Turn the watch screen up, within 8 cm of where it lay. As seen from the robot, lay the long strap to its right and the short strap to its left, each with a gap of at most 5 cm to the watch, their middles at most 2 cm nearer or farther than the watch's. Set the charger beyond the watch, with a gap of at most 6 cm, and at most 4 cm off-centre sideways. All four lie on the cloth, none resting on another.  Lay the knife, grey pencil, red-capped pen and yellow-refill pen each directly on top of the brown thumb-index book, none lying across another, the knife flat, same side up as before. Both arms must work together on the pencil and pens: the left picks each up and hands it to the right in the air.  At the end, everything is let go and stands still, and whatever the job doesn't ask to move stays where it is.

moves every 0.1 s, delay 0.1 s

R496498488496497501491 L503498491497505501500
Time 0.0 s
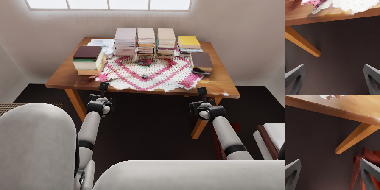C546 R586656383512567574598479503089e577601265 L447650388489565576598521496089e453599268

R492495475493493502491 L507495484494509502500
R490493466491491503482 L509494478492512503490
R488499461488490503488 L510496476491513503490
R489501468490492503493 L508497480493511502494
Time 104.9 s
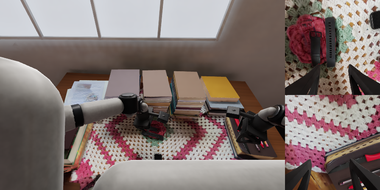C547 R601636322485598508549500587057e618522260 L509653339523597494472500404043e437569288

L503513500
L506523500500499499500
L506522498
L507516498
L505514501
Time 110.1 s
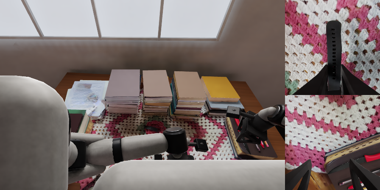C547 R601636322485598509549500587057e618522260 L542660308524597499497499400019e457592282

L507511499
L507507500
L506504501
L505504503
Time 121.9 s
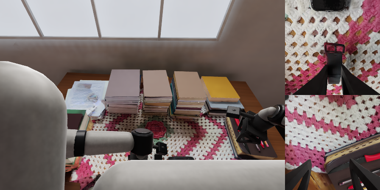C547 R601636322485598509549500587057e618522260 L497663307493600499498499400019e436574282

L500506504
L500505506
L500505506
L500506507
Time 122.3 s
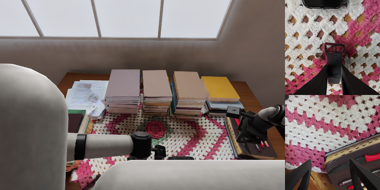C547 R601636322485598509549500587057e618522260 L496667307492600499498499400019e436576281

L501506506
L502503506
L503499506
L502497507
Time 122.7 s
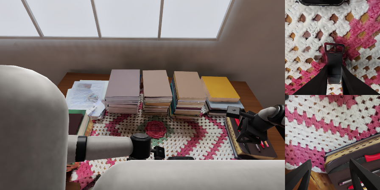C547 R601636322485598509549500587057e618522260 L496669307492600498498498400019e437577281

L502497507
L502498506
L502498506
L502498505
L501498503
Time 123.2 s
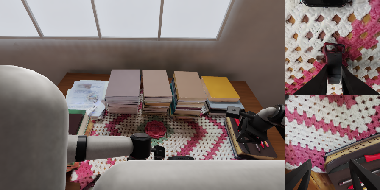C547 R601636322485598509549500587057e618522260 L496668308493600499498499400019e437577281

L501499502
hold
hold
hold
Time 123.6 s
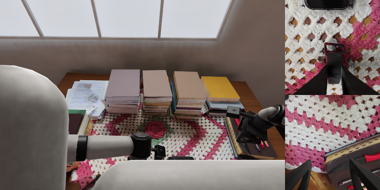C547 R601636322485598509549500587057e618522260 L496668308493600500498500400019e437577281

hold
L500504502
L501509504
L502507503500500501518
L502503498499500500518
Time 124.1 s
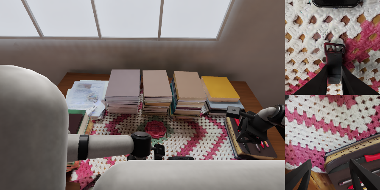C547 R601636322485598509549500587057e618522260 L496670310492600501498501400020e438577281

L502500497499500500516
L500500496
L501500496
L501501496
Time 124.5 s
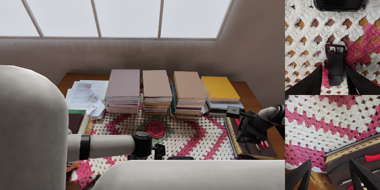C547 R601636322485598509549500587057e618522260 L497670311492600501498501400035e438577282

L501500497
L501484497
L501469498
L503451501
L499444503
L491443507503497500500
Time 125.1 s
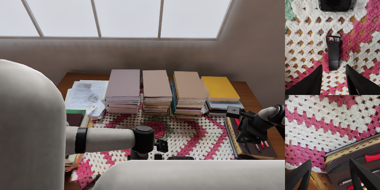C547 R601636322485598509549500587057e618522260 L498651310493600501499501400035e434568284

L484445514505494499500
L474464520506490499500
L470479524507488498500
L470490520506488498500
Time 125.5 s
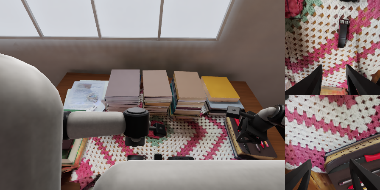C547 R601636322485598509549500587057e618522260 L491637318495600508510509401035e429561282

L470497517506488498506e483497482
L471499520507488498506e485500483
L472500521506489498500
L472501519505489498500
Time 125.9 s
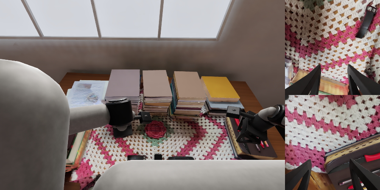C547 R601636322485598509549500587057e618522260 L479636327495599516527517405040e423561275

L473502519504489497500
L471503520504488498500
L482503511502493499500
L482503511500493499505e497495499
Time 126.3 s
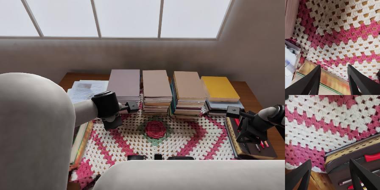C547 R601636322485598509549500587057e618522260 L469636335495598522541522411040e420563271

L477502517500490498505e497494501
L465498529503487499500
L477498520503492499500
L481504512498492499500
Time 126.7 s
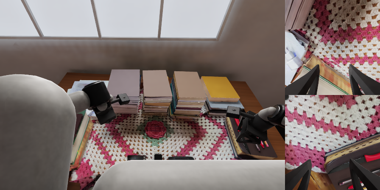C547 R601636322485598509549500587057e618522260 L460635342495597523552522418044e419562271

L477504515496490498500
L469499526497487498500e503493511
L482497518499492498500e502492509
L483497519498492498505
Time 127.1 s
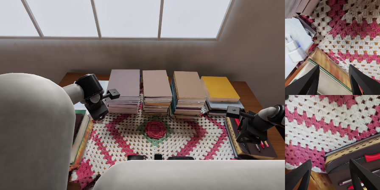C547 R601636322485598509549500587057e618522260 L450637348494599516564516425044e420562274

L479498522496491497505
L471497526495488498500
L473495527496489498500
L479496525496490498500
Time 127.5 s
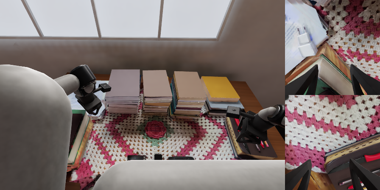C547 R601636322485598509549500587057e618522260 L441637355496600508575508434048e422559279

L482498521497492498500
L488499516497494498500
L494500509498497499500
L495503507499498499500
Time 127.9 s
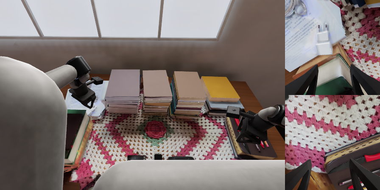C547 R601636322485598509549500587057e618522260 L434637361497600503582504442048e426558285

L495506507499498499500
L493506506498497499500e508495509
L495504505e507494509
L497501507500499500500
